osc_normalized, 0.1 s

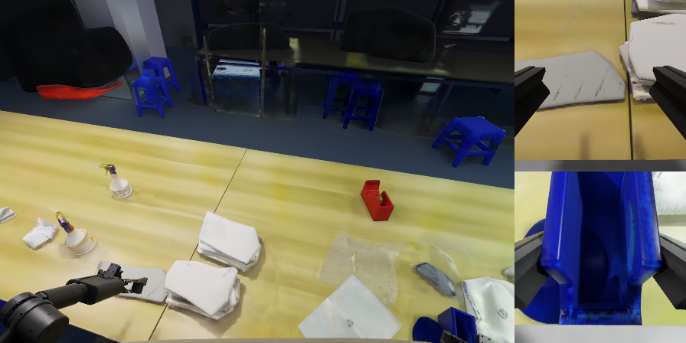R 341 -619 70, 54 -28 -80, -47 -89 0, 65. L 493 406 188, 57 -15 -81, -26 -97 0, 78. Base. Camera 118 1 962, 76 0 -66, -1 -100 -1

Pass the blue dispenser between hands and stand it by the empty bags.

[-0.011, 0.002, 0.025, 0.001, 0.006, 0.001, 0.36, 0.000, 0.000, 0.000, 0.000, 0.000, 0.000, -1.00, 0.000, 0.000, 0.000]
